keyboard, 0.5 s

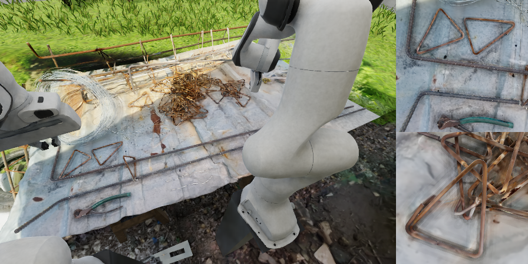R 286 589 802, -6 99 10, 16 -9 98, 19. L -408 419 295, 0 100 0, 92 0 40, 16. Camera 708, 1 77 63, 100 -1 0

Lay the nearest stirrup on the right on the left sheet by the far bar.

R> d5 f16 w12 z4
